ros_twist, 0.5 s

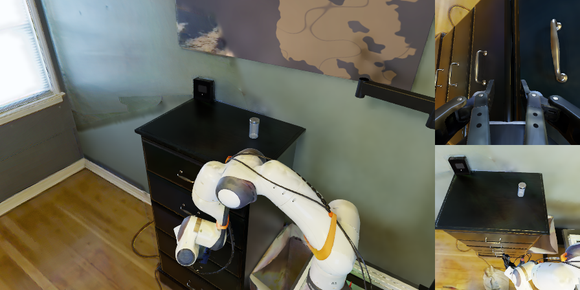R 626 -46 -395, 50 -66 -55, 1 -64 77, 40. Camera -101 733 791, 50 -67 -55, -81 -59 0

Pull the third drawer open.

twist: {linear: {x: 0.061, y: -0.045, z: -0.177}, angular: {x: -0.02, y: -0.03, z: 0.04}}
gripper: {position: 0.040}
